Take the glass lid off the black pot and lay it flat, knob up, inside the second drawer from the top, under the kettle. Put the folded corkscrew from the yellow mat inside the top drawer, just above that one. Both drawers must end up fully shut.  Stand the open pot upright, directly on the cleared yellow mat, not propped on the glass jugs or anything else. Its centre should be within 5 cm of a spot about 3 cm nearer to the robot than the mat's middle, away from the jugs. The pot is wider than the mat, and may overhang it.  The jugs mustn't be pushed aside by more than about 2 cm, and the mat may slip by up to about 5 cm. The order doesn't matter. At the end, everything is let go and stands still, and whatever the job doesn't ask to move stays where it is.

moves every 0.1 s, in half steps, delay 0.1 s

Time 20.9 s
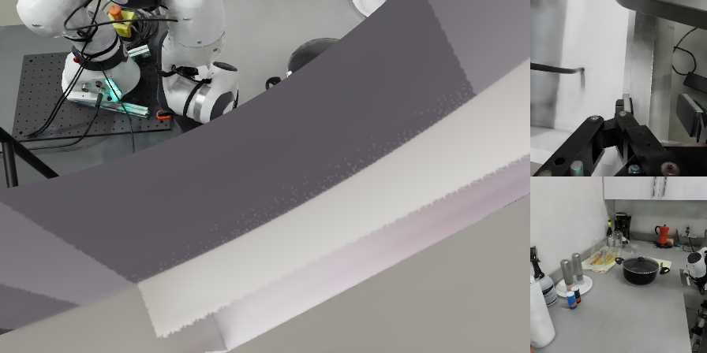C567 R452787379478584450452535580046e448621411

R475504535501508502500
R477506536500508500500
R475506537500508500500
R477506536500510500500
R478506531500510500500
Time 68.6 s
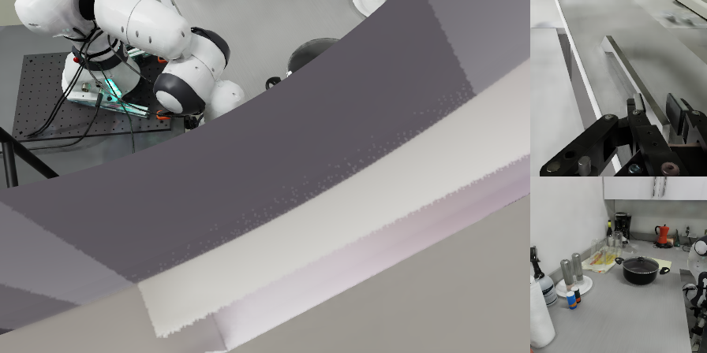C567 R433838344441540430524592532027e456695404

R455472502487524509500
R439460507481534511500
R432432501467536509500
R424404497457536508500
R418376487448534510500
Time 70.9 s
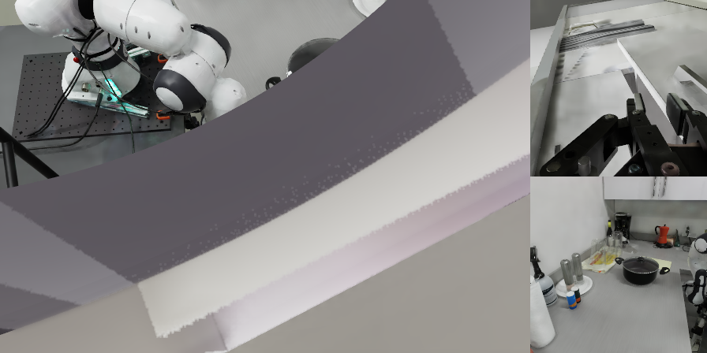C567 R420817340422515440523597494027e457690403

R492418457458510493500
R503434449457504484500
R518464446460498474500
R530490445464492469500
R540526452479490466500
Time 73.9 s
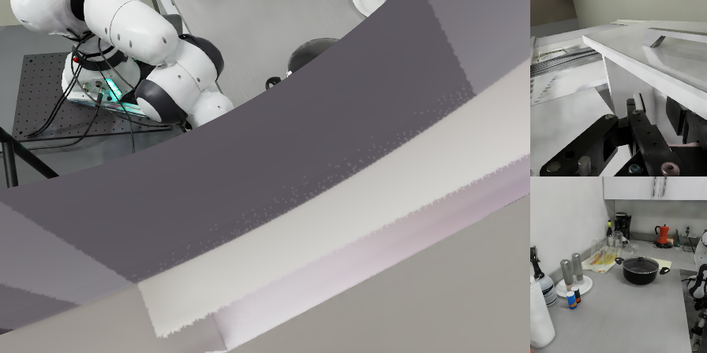C567 R420827342419536454539592504027e451686392

R435500619535524512500
R441496618534524510500
R446492614531526510500
R450490613529526509500
R455488610526528509500
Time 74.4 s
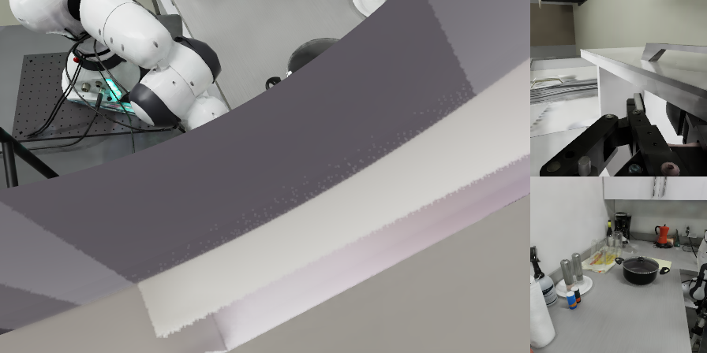C567 R412829358413539469535592518027e449685389

R459486605521528509500
R467486592519526509500e493490490
R472484581516522508500e495492493
R476484571513520508500
R481486563510516507500
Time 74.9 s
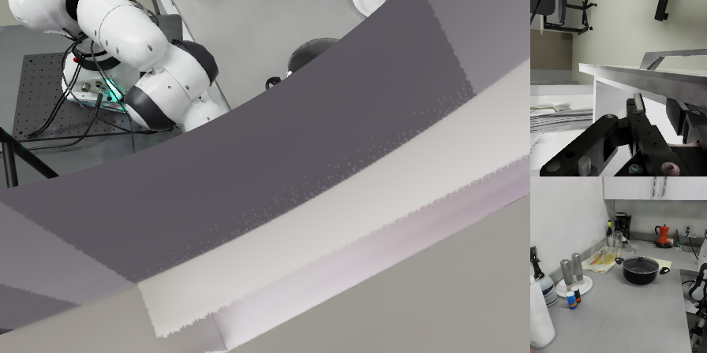C567 R407829369410538481534591522027e447684387

R483486556509516506500
R484486553508514504500
R483486552506514505500
R484486553506514505500
R482486554506516505500
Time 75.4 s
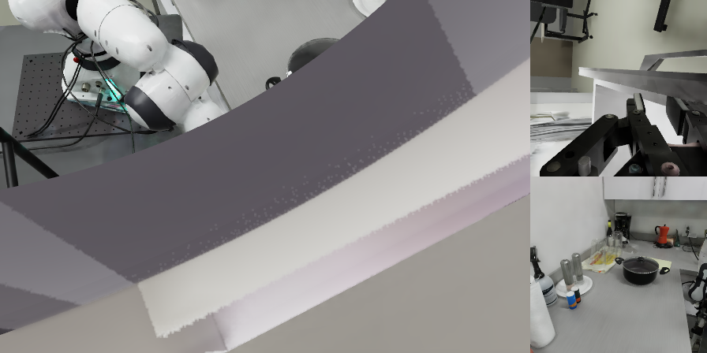C567 R405828373409538484534591523027e447684387

R484486553506514505500
R485486548506514505500
R487486544506512505500
R489486540505512504500
R489486537505512504500
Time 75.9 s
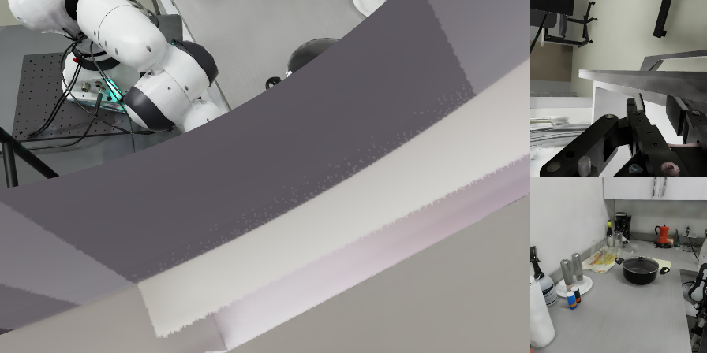C567 R404828375408538486534591524027e447684386

R491486536505512504500
R491486533503510505500e502494499
R491490526503506505500e504496502
R493492515
R498496504
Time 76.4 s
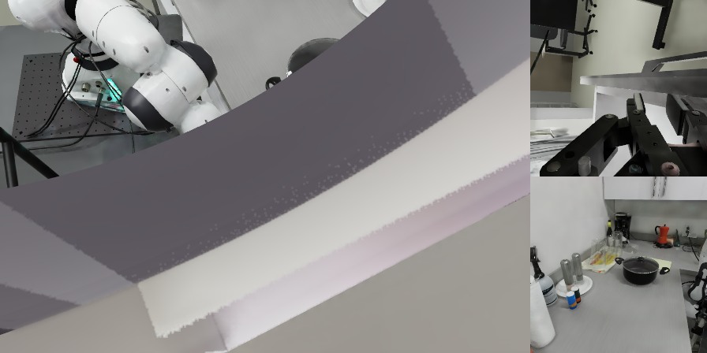C567 R403827380407537492534591524027e447684386

R500496497
R503498490
R503498490
R503500490
R503500490
R503500490
R503502490
R502502489
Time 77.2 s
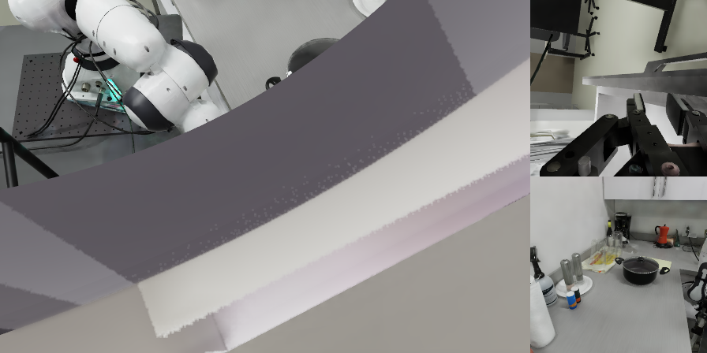C567 R403826380407536492533591525027e447684386

R501502492
R501502494
R502504496
R502504499
R502504499
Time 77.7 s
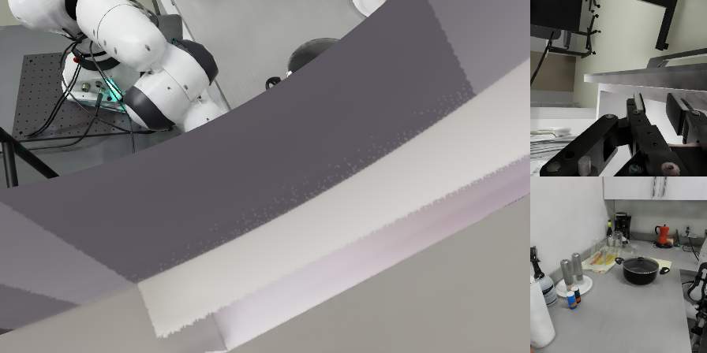C567 R403826379407536491533591524027e447683386

R500504500
R500504500
R498504501
R508496484490506493540
R516490467478514486540
R526482447465520478540
R535474439459526473535
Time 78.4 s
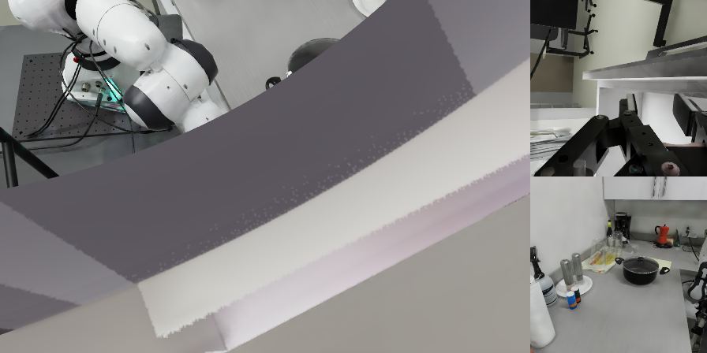C567 R405826375408539491537591517049e447681386

R537468437456528470526
R537464442455528468517
R538460443455528468508
R542458446455526468500
R546454448457522467500e499416498
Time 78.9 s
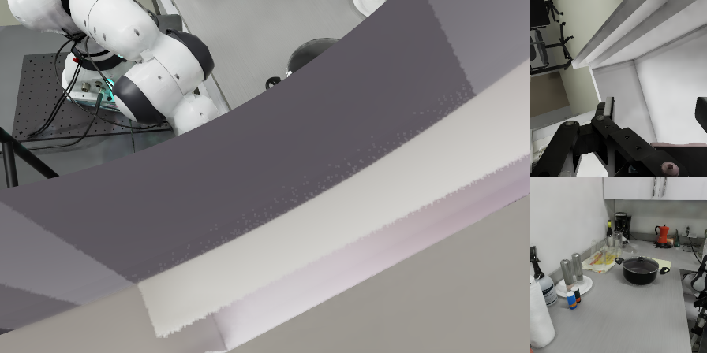C567 R415821360416553491554583487075e446670383

R550452450460518467500e501416504
R538456463469514473500
R549446465469506473500
R562440463469500470500
R578428465474488470500
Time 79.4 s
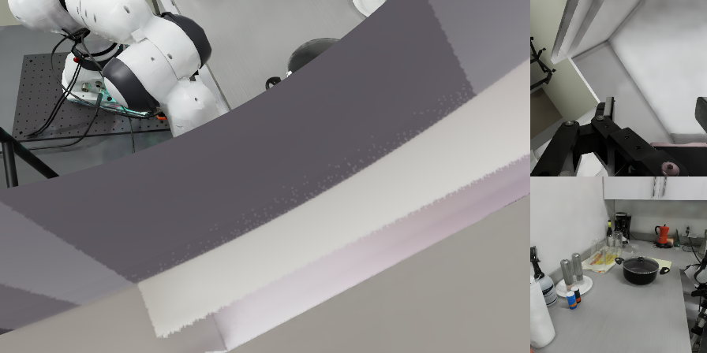C567 R426815349427566485567567467075e446658384

R587418470479478471500
R590410488488468476500
R586406503495460479500
R577400519501454484500
R568396530505452487500
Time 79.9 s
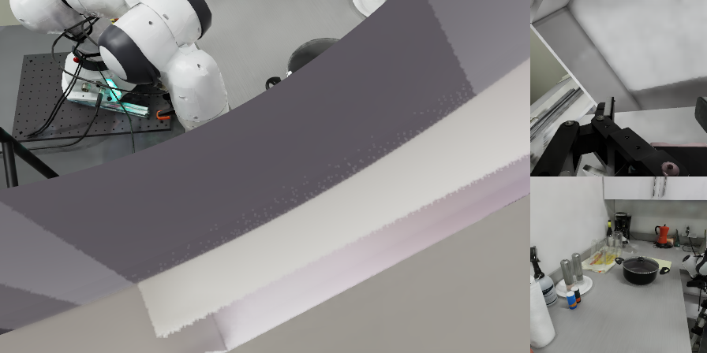C567 R446801344443575466582554480075e448642391

R554388545507450490500
R543384553511446495500e473376566
R531378564512446499500e462372571
R521376571514446502500
R511374581515446504500
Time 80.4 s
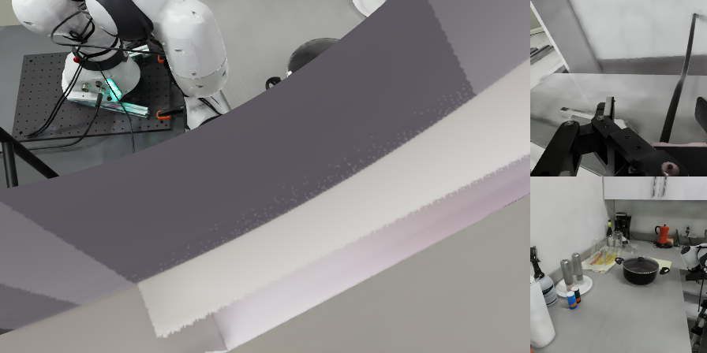C567 R458783352458578453585552511075e445624402

R502374587516444506500
R494374592516444508500
R490372597517446510500
R494374599516446513500
R499376599515446514500
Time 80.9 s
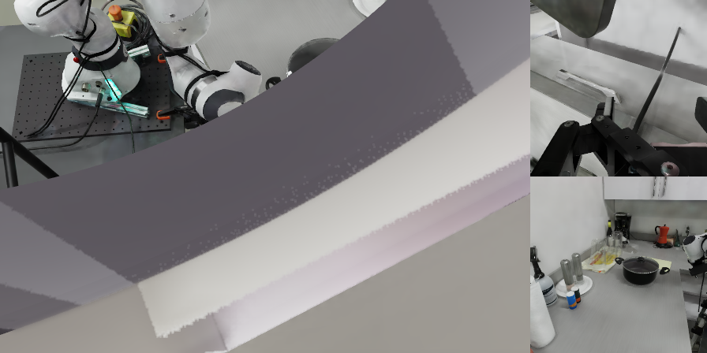C567 R461763367471581449572554544075e433605414

R506382599516448516500
R511386595514450520500
R521392588513452522500
R528398585515452524500
R538408581514452527500
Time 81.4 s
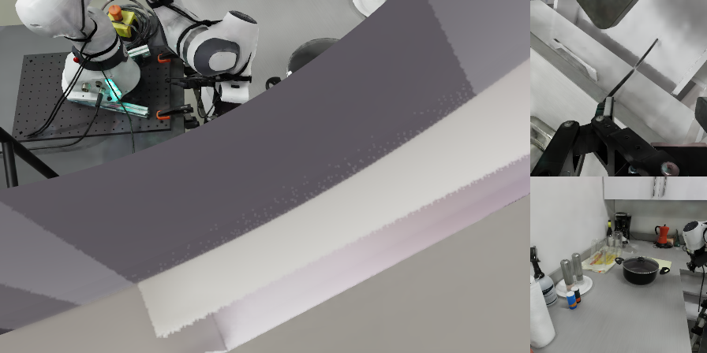C567 R468744385478584451548553570075e418593427

R543416578514452527500
R547428570512458528500
R552436559511462526500
R547450545509468523500
R552458542509470523500
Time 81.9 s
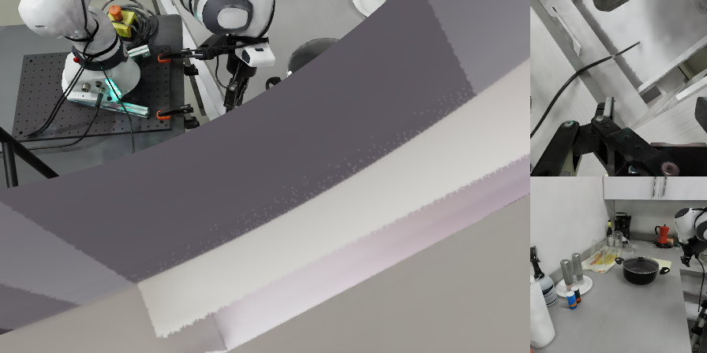C567 R478731400478586453519551584075e411589435

R556460541510470525500
R555466537509474523500
R562470539510474525500
R568476540510472527500
R564482538508476526500
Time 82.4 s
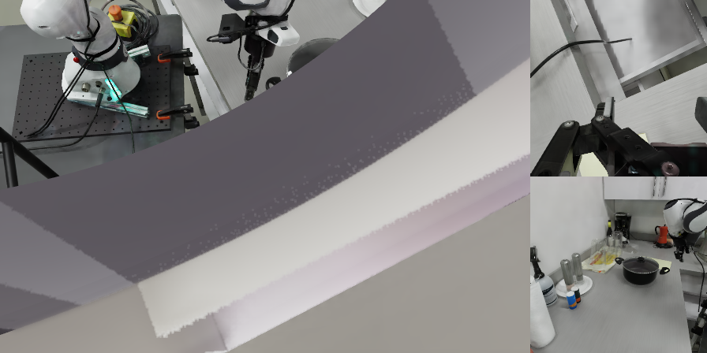C567 R488724408476586455495545589075e413590437

R570482541508474526500
R573482544508472529500
R563486537506476525500
R568486540506472525500
R572486542505466528500
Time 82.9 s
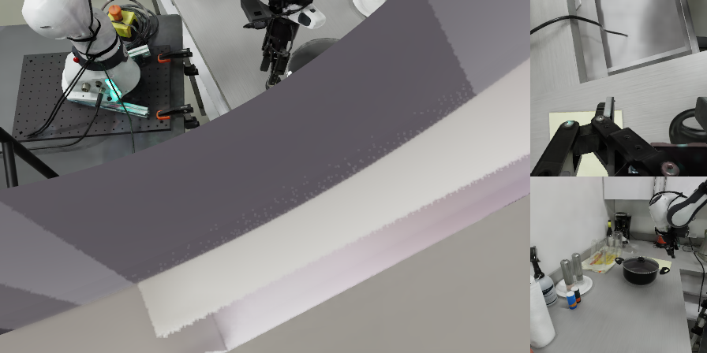C567 R500720417472584454472539588075e422593437

R556490531503474522500
R560490536502470523500
R563488537500466524500
R569486539498458526500
R575486540496454525500
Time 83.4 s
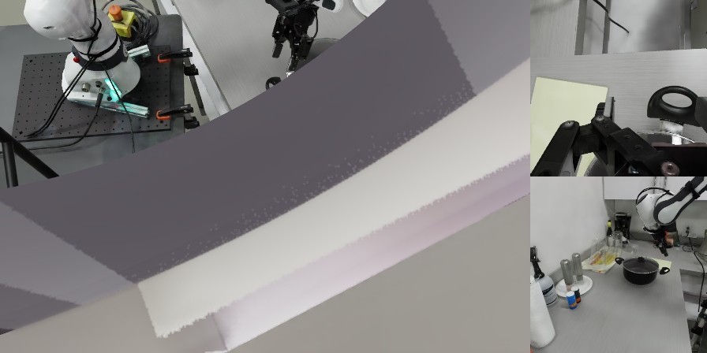C567 R510717426471582451448529580075e430597438

R574488538493452525500
R571490535492450523500
R569492532491450521500
R565492530489450520500
R562492529491450519500e533528526
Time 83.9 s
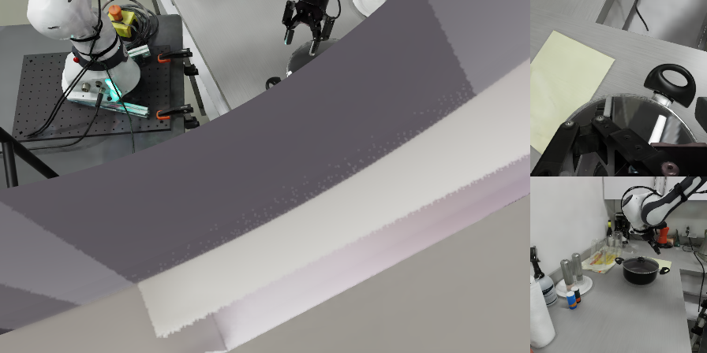C567 R521715435478577441421521557075e437602441

R560490529490450517500e527524525
R556490527489450515500
R555490525486450515500
R553492524488448514500
R552494525488448514500
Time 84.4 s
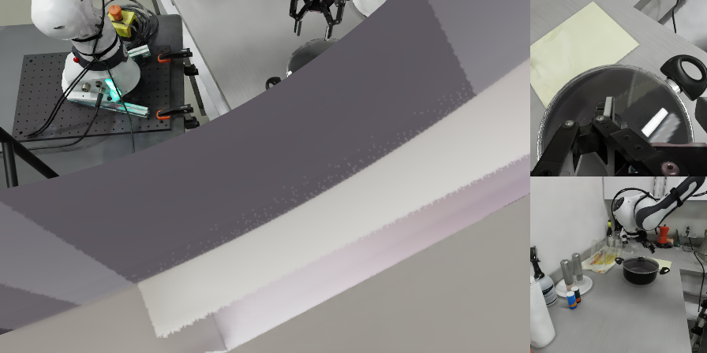C567 R529714443491573432405513527075e440605445

R553496526489448513500
R552498529490448510500
R543500519493462505500
R536502516493464505500
R532504514495466503500
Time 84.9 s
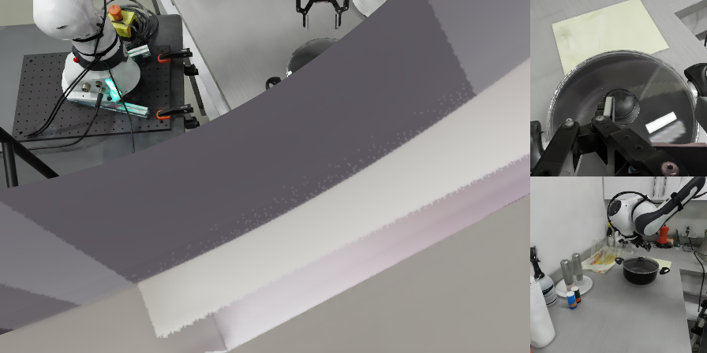C567 R535713449505569428400506498075e441605448

R529504514495466503500
R522502511496474501500
R520500508496478501500
R520500508496478501500
R521498509496476501500
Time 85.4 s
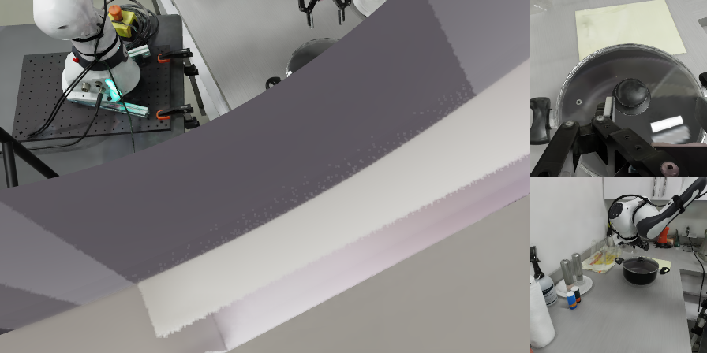C567 R538714452514568428402501482075e441605448

R521500512494474499500
R520498511496476498500
R515498507498482497500
R510496500498488497500
R508494497498492497500
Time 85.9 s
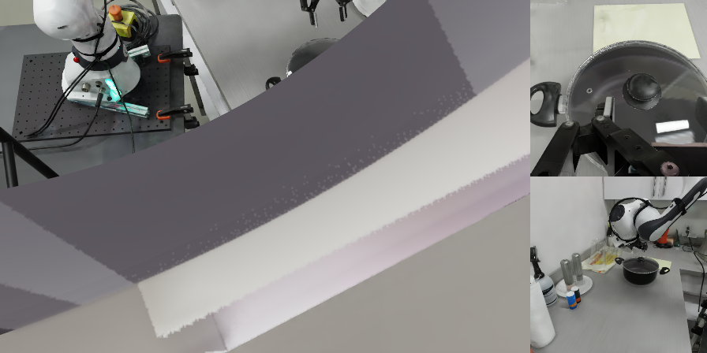C567 R541715454520568429404499471075e441605449

R507492495499494496500
R507492495499496496500
R507492495499496496500
R504492495
R502494496
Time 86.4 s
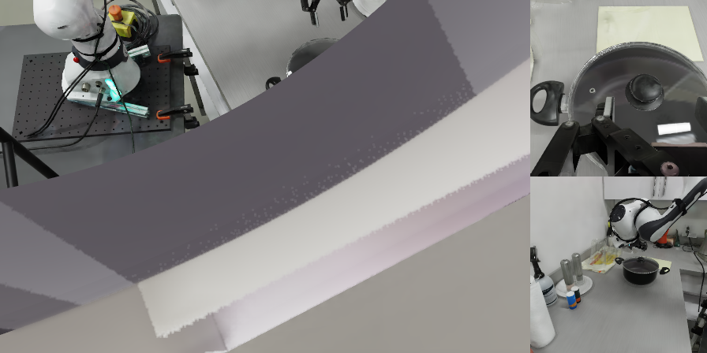C567 R541714454522567429405499469075e440605448

R499498496
hold
hold
hold
hold
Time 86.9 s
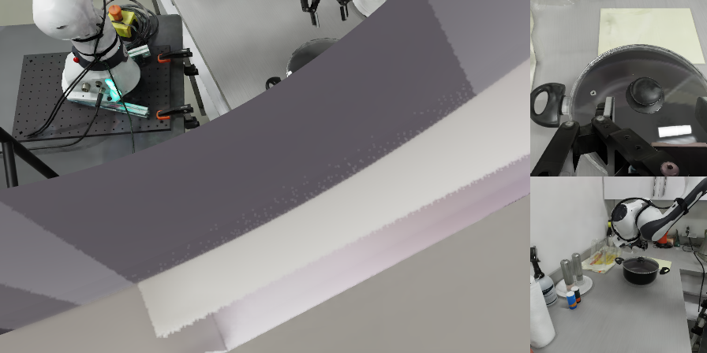C567 R541713453523567429405500469075e440605448

hold
R504524485
R506546467
R508566453
R511580446
R513578452
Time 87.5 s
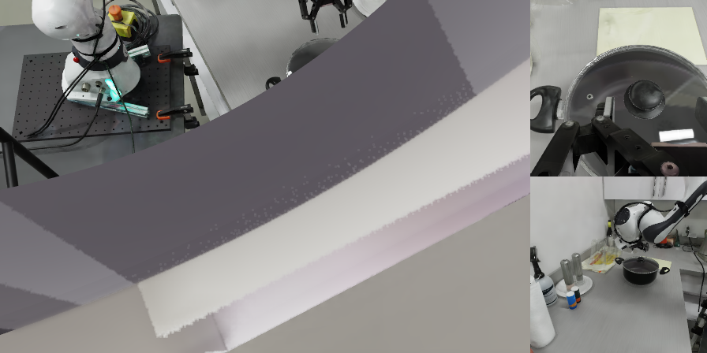C567 R542719448524567429405501469075e441606446

R513572459
R513550476
R513542481
R513536484
R514532485
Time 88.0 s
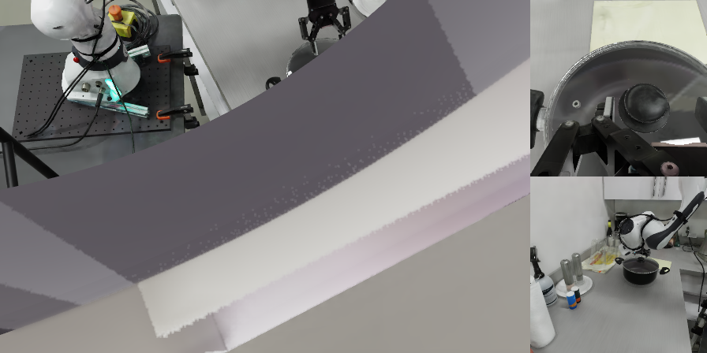C567 R542728442523567430405500469075e445609444

R514532485
R514530485
R514528485
R514524488
R515524490
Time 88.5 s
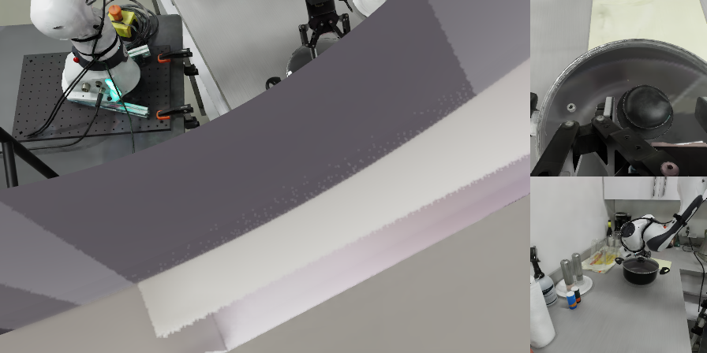C567 R542732439523567430405500469075e446610443

R516526488
R516526488
R516522491
R515518494
R515514497
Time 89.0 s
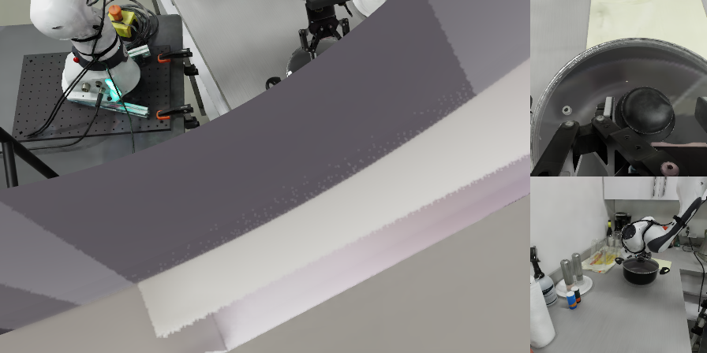C567 R543734438523567430405500469075e448611443

R516512498
R514510500
R510508500
R507504503
R502500503
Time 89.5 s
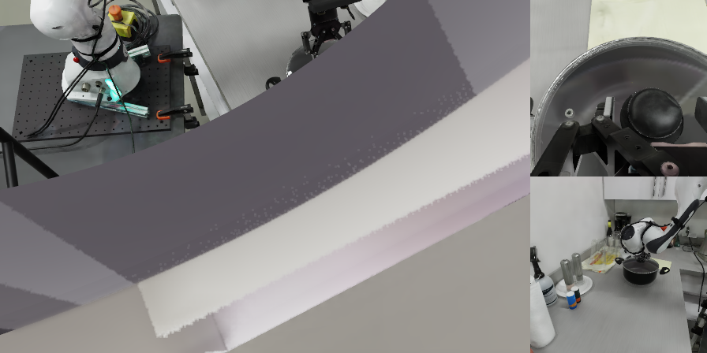C567 R545736437523567430405501469075e449613443

hold
R498496501
R497496500
R498496497
R498496497
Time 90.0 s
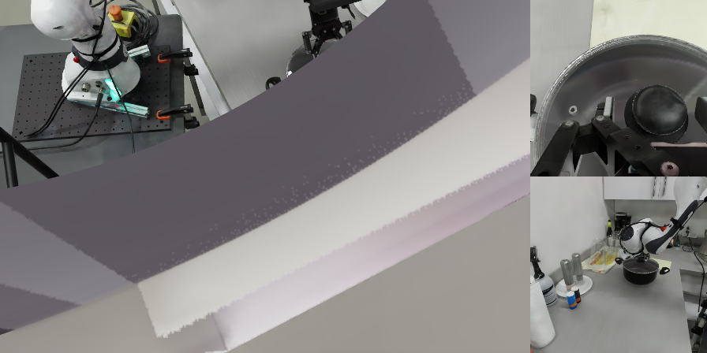C567 R545736438523567429405501469075e449613443

R496496498
R496496498
R496496498
R496496498
R496496498
R496496498
R496496498
R496496498
R497498500
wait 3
R496500501500500500460
R496500501500500500460
R497500500500500500460
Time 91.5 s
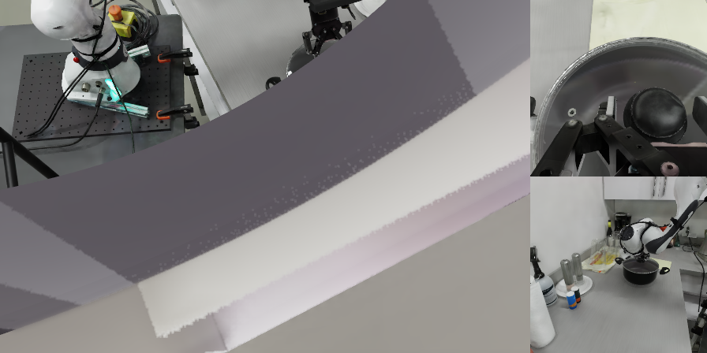C567 R545735438523567429405500469062e449613443

R498500501500500500460
R500500500500500500460
R501500502502500499460
R501500502502500499460
R501500502502500499460
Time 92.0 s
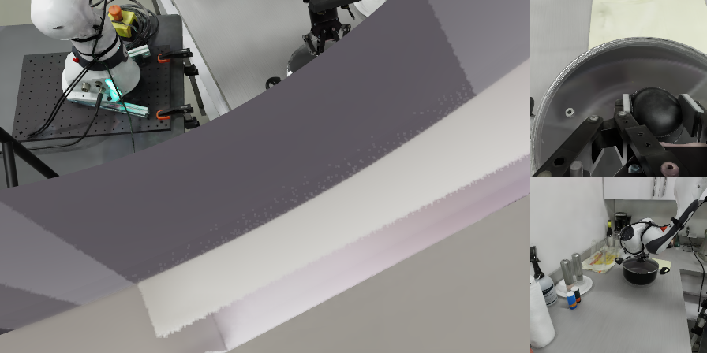C567 R544735437523567429405500469047e449613443

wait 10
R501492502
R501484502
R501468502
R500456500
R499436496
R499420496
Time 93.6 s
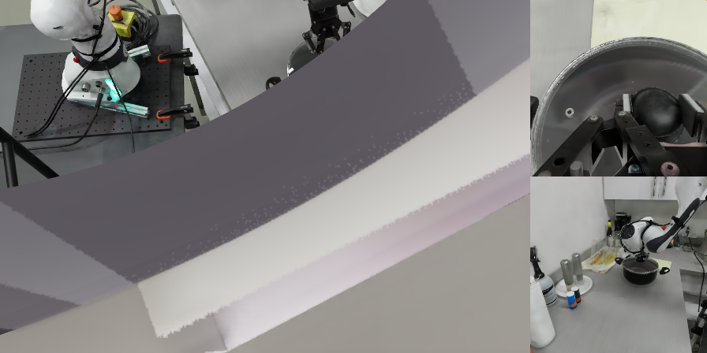C567 R545733439524568430405503470047e447611443

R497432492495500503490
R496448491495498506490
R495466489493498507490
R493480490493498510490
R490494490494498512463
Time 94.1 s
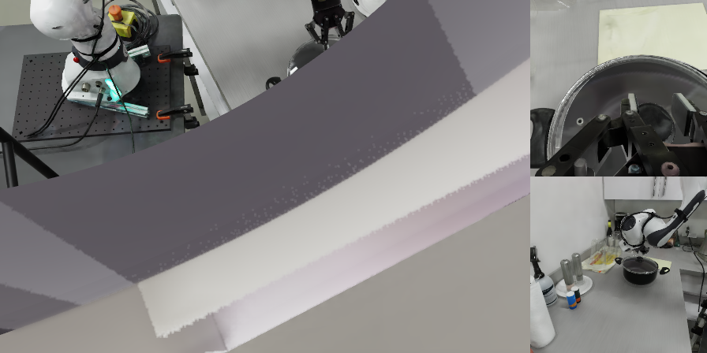C567 R546724439526567431405507471027e444608443

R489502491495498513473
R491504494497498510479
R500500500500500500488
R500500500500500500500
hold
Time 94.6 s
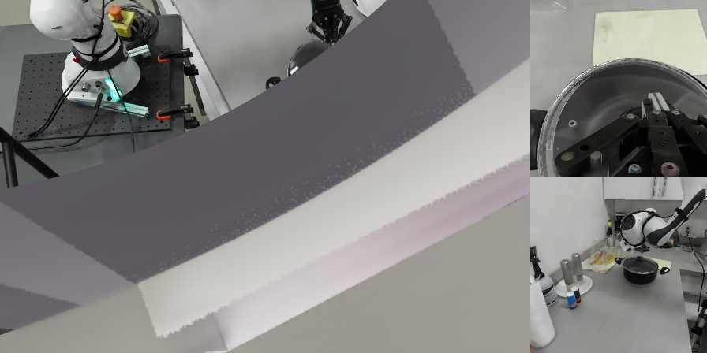C567 R544724438524567429405502470000e443607443

hold
R500500500500500500540
R500500500500500500540
R502500499500500500540
R502500499500500500540
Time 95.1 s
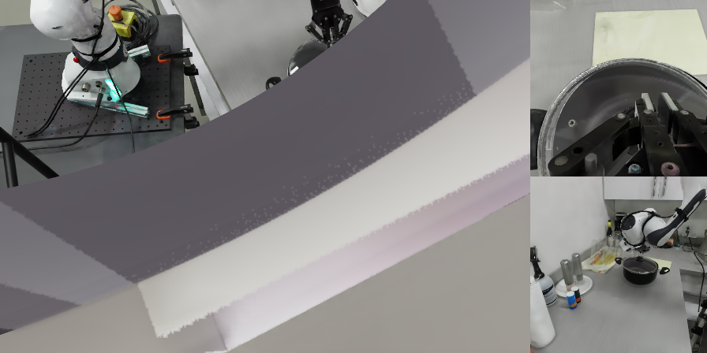C567 R544724438524567429405502470021e443607443

R502500499500500500540
R501500502500500500540
R501500502500500500536
R501500502500500500527
R502500499500500500518
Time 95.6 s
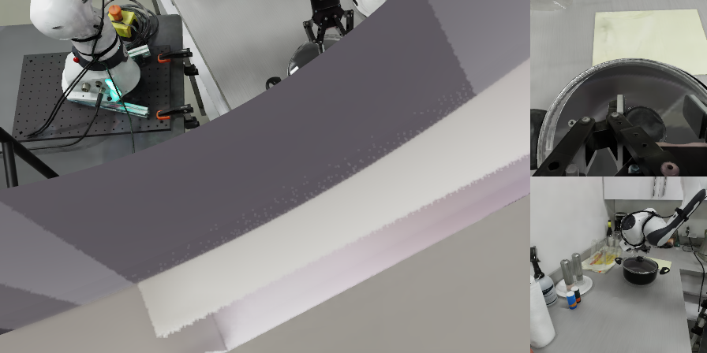C567 R544724438524567429405502470065e443607443

R502500499500500500509
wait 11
R504514502
R507526503
R508540504
R511546505498500501500
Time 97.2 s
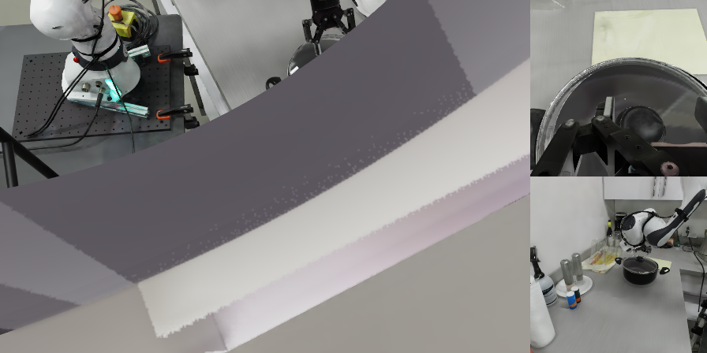C567 R544725438523567429405502470075e444608443

R515542504
R517538503
R517532503498498497500
R517528503
R516522501
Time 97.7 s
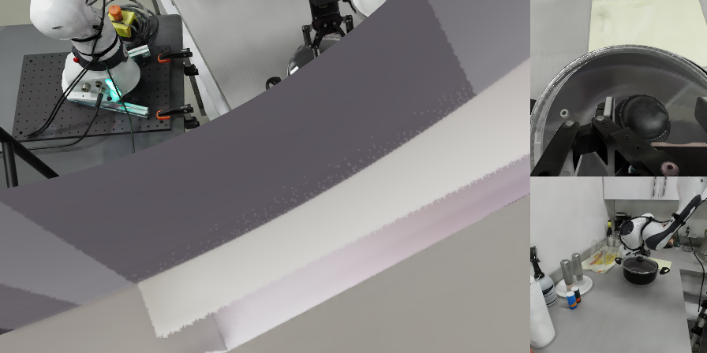C567 R544731438522568430405499469075e447611443

R516522501
R517524503498500497500
R515524504
R514520502
R514514502
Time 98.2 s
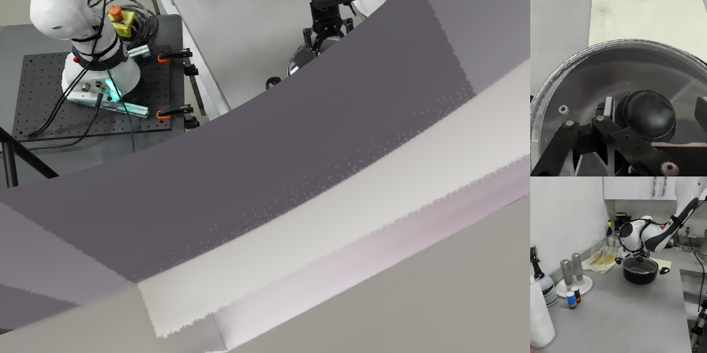C567 R545734438521568430405498470075e449613443

R513510501498500494500
R511506502498498494500
R511506502497498495500
R510508503
R505508504
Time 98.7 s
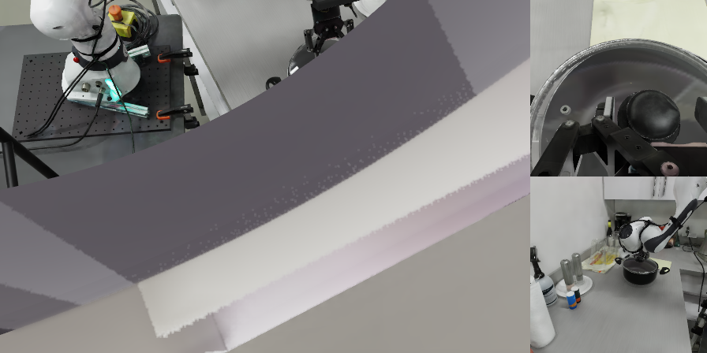C567 R546735438522567429405499469075e449614443

R504506502
hold
hold
hold
hold
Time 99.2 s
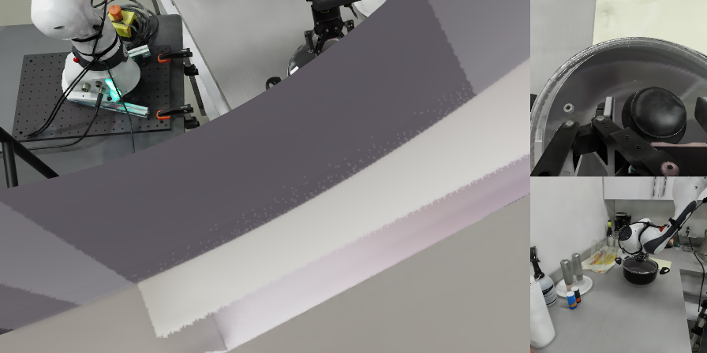C567 R547735438523566429405500469075e450614444

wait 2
R498500501502500499460
R498500501502500499460
R498498501502500499460
R497498500500500500460
R497500500500500500460
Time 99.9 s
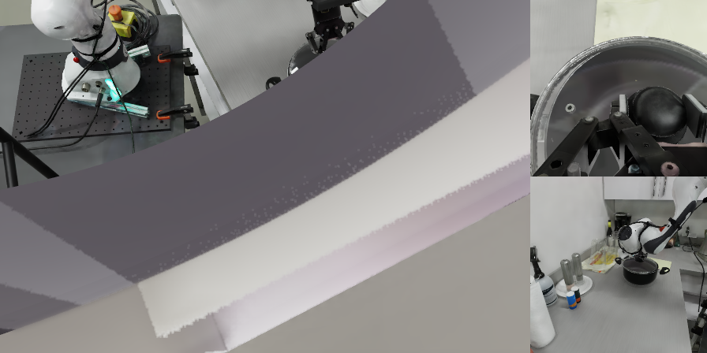C567 R547734439524566429405501469047e450614444

R494506499500500503460
R493506497500500503460
R493506497500500503460
R493506497
R493506497
R493506497
R493506497
R493506497
R493506497
R493506497
R493506497
R493506497
R493506497
R493506497
R493506497
R493496497
R493486497
R493470497
R493454497
R493436497
R494416499
